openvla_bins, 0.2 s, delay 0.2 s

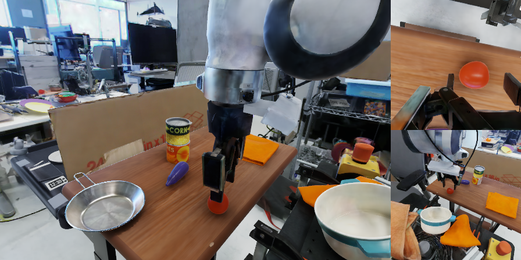R 52 107 403, -4 93 36, -45 31 -84, 64. Camera 303, 5 -93 -36

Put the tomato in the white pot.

128 133 130 128 128 128 185
